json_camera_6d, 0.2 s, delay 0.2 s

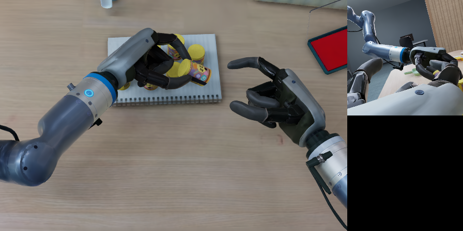R 88 -41 758, -96 -19 -19, 2 -75 66, 73, tips 17 35 138, 14 142 146, 1 82 87, -17 76 79, -36 79 73. L 25 -74 844, 99 11 12, 2 -80 59, 30, tips 12 54 145, 15 120 143, 21 79 98, 37 78 84, 54 84 80. Camera 879, 1 -41 -91
{"right": {"position": [0.088, -0.041, 0.758], "rotation": [0.263, -0.634, -0.728, 0.018, -0.751, 0.660], "gripper": 0.073, "thumb": [0.017, 0.035, 0.138], "index": [0.014, 0.142, 0.146], "middle": [0.001, 0.082, 0.087], "ring": [-0.017, 0.076, 0.079], "little": [-0.036, 0.079, 0.073]}, "left": {"position": [0.025, -0.074, 0.844], "rotation": [-0.164, 0.583, 0.795, 0.019, -0.804, 0.594], "gripper": 0.030, "thumb": [0.012, 0.054, 0.145], "index": [0.015, 0.120, 0.143], "middle": [0.021, 0.079, 0.098], "ring": [0.037, 0.078, 0.084], "little": [0.054, 0.084, 0.080]}}

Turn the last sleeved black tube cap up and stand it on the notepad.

{"right": {"position": [0.109, -0.041, 0.758], "rotation": [0.258, -0.633, -0.730, 0.019, -0.752, 0.659], "gripper": 0.080, "thumb": [0.017, 0.035, 0.138], "index": [0.014, 0.142, 0.146], "middle": [0.001, 0.082, 0.087], "ring": [-0.017, 0.076, 0.079], "little": [-0.036, 0.079, 0.073]}, "left": {"position": [0.043, -0.088, 0.869], "rotation": [-0.433, 0.477, 0.765, 0.051, -0.834, 0.549], "gripper": 0.026, "thumb": [0.012, 0.054, 0.145], "index": [0.015, 0.120, 0.143], "middle": [0.021, 0.079, 0.098], "ring": [0.037, 0.078, 0.084], "little": [0.054, 0.084, 0.080]}}
